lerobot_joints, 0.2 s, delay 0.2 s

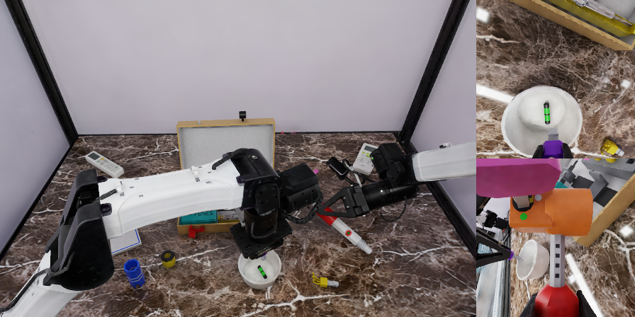R joints 12 108 61 -29 -66 -21, 318 -194 91, -4 92 -39, 59 -29 -75, 30. L joints -68 136 130 -76 -10 -94, 216 -44 93, 20 -6 -98, 44 -89 14, 16. Camera -169 -1 663, 76 0 -65, 0 -100 -1
{"right_j1.pos": 11.7, "right_j2.pos": 107.8, "right_j3.pos": 60.6, "right_j4.pos": -29.3, "right_j5.pos": -66.2, "right_j6.pos": -21.2, "right_grip.pos": 31, "left_j1.pos": -67.6, "left_j2.pos": 136.3, "left_j3.pos": 130.0, "left_j4.pos": -76.2, "left_j5.pos": -10.0, "left_j6.pos": -94.0, "left_grip.pos": 17}

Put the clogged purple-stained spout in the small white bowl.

{"right_j1.pos": 9.9, "right_j2.pos": 107.1, "right_j3.pos": 61.1, "right_j4.pos": -35.7, "right_j5.pos": -68.1, "right_j6.pos": -26.7, "right_grip.pos": 18, "left_j1.pos": -66.7, "left_j2.pos": 138.1, "left_j3.pos": 125.0, "left_j4.pos": -72.5, "left_j5.pos": -7.6, "left_j6.pos": -92.9, "left_grip.pos": 11}
